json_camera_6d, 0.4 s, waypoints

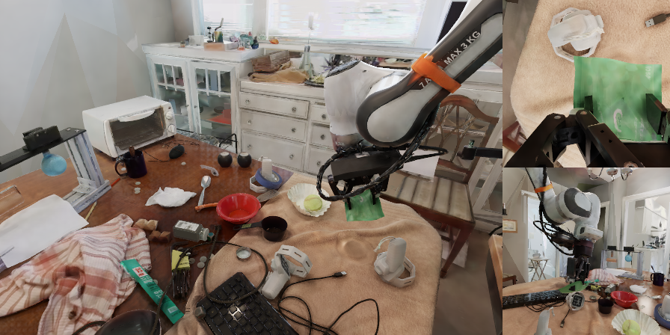R 282 91 688, 30 84 45, -94 19 27, 55. Camera 625, -1 -86 -51
{"arm": {"position": [0.282, 0.091, 0.688], "rotation": [-0.142, 0.508, -0.849, -0.944, 0.189, 0.271], "gripper": 0.055}}

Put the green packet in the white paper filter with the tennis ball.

{"arm": {"position": [0.245, 0.061, 0.754], "rotation": [-0.743, 0.474, -0.473, -0.608, -0.180, 0.773], "gripper": 0.015}}
